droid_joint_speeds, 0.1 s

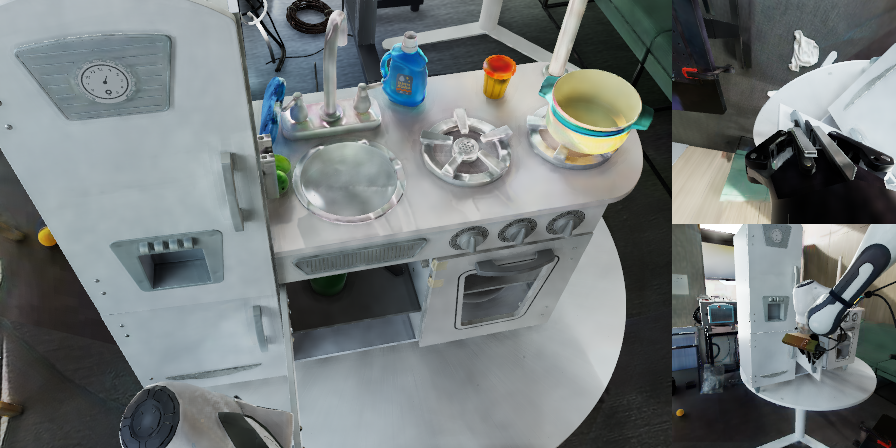R joints -44 -11 45 -147 -23 143 97, 463 -52 264, 9 -34 -93, 98 18 3, 16. Camera 151 -1 1200, 54 -25 -81, -44 -90 -1

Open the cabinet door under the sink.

[-0.01, 0.00, 0.00, -0.01, -0.02, 0.01, 0.01, 1.00]
